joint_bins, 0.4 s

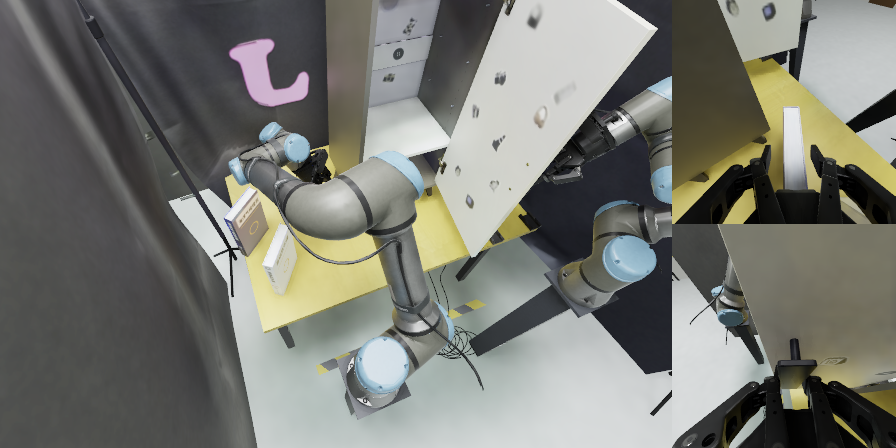R joints -46 -48 -130 -55 114 -28, 258 -165 522, 13 69 -71, 98 -18 0, 31. L joints -76 -123 -82 -95 66 145, 590 280 255, -36 -51 -78, -82 58 0, 62. Camera -84 528 1173, 50 -20 -84, -36 -93 0

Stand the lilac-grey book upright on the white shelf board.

128 128 128 128 128 128 1 128 127 124 134 127 127 180
